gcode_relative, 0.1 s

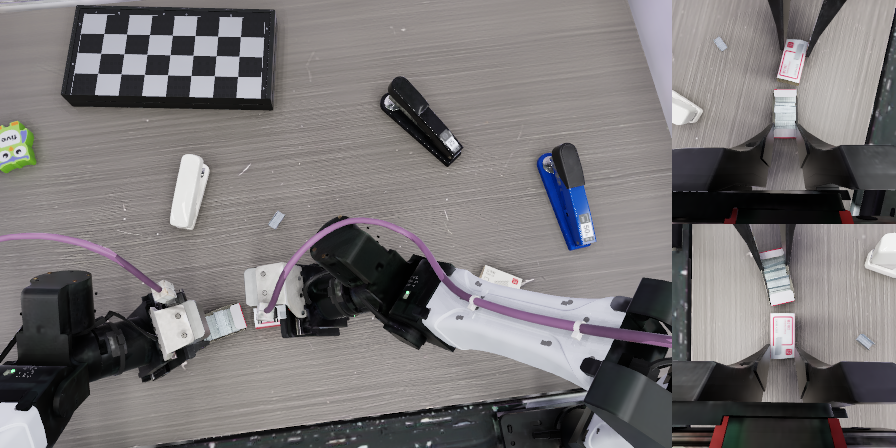R 203 48 22, 0 77 -64, 100 0 0, 39. L 188 175 30, 20 -76 -62, -97 -26 0, 36. Camera 120 11 733, 27 -5 -96, -12 -99 2

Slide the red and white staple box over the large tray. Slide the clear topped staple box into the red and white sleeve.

T1 G91 G1 X0.0 Y0.0 Z0.0 A0.0 B0.0 C0.0 S36.5
T2 G91 G1 X-1.0 Y0.0 Z-0.8 A0.0 B0.0 C0.0 S33.1
